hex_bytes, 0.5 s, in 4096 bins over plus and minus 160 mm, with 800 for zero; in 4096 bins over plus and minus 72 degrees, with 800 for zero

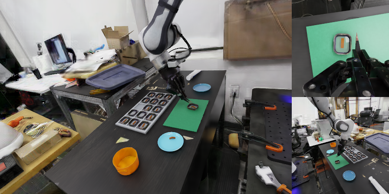R 97 370 629, 35 90 -27, -63 2 -77, 10. Camera 450, -10 47 88, 98 22 0

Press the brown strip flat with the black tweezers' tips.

74F6D183A7D866C89AFFF
